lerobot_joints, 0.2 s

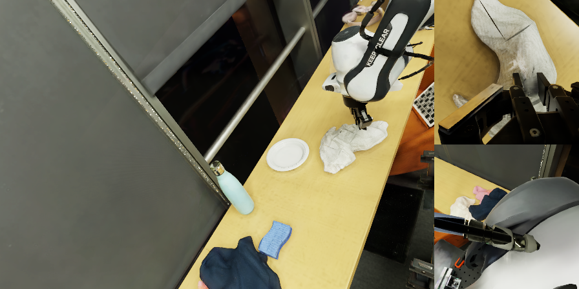R joints -41 57 11 -98 -23 155 -49, 553 -307 87, 1 -2 -100, -57 82 -2, 23. Camera 332 358 777, 67 -44 -60, -73 -51 -45
{"j1.pos": -40.6, "j2.pos": 57.1, "j3.pos": 11.0, "j4.pos": -98.4, "j5.pos": -23.0, "j6.pos": 154.7, "j7.pos": -48.6, "grip.pos": 26}

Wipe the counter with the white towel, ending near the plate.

{"j1.pos": -38.9, "j2.pos": 58.1, "j3.pos": 11.4, "j4.pos": -97.9, "j5.pos": -22.6, "j6.pos": 154.1, "j7.pos": -47.0, "grip.pos": 0}
